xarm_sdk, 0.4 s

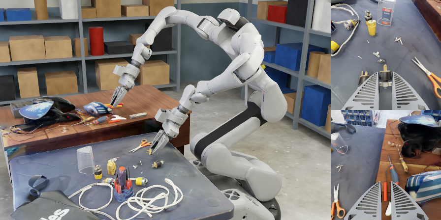R 573 -261 183, 56 14 -82, 23 -97 -1, 24. L 476 138 64, 53 -15 -83, -7 -99 13, 34. Camera 989 1682 864, -33 -88 -34, -94 35 0
right.set_servo_cartesian([573.3, -261.0, 182.7, -179.5, -34.9, 13.1])
right.set_gripper_position(168)
left.set_servo_cartesian([476.2, 138.4, 63.7, 170.9, -32.6, 1.1])
left.set_gripper_position(239)

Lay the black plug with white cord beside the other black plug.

right.set_servo_cartesian([573.4, -261.0, 182.7, -179.6, -34.8, 13.1])
right.set_gripper_position(179)
left.set_servo_cartesian([465.9, 129.3, 43.0, 170.6, -32.3, 2.3])
left.set_gripper_position(218)
